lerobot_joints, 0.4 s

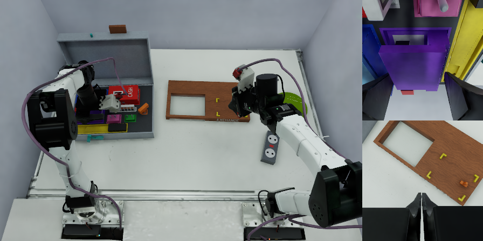R joints 15 74 51 -15 -19 -8, 340 -167 193, 64 50 -59, 57 -82 -8, 0. L joints 6 115 83 -59 -1 93, 369 385 71, 0 1 -100, -100 -6 0, 75. Camera -166 6 976, 49 0 -87, 1 -100 0
{"right_j1.pos": 14.6, "right_j2.pos": 73.6, "right_j3.pos": 51.0, "right_j4.pos": -14.8, "right_j5.pos": -18.6, "right_j6.pos": -8.4, "right_grip.pos": 0, "left_j1.pos": 6.3, "left_j2.pos": 114.7, "left_j3.pos": 83.5, "left_j4.pos": -58.6, "left_j5.pos": -0.5, "left_j6.pos": 92.9, "left_grip.pos": 86}

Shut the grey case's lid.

{"right_j1.pos": 14.6, "right_j2.pos": 73.6, "right_j3.pos": 51.0, "right_j4.pos": -14.8, "right_j5.pos": -18.6, "right_j6.pos": -8.4, "right_grip.pos": 0, "left_j1.pos": 6.4, "left_j2.pos": 114.4, "left_j3.pos": 84.5, "left_j4.pos": -59.6, "left_j5.pos": -0.1, "left_j6.pos": 93.0, "left_grip.pos": 85}
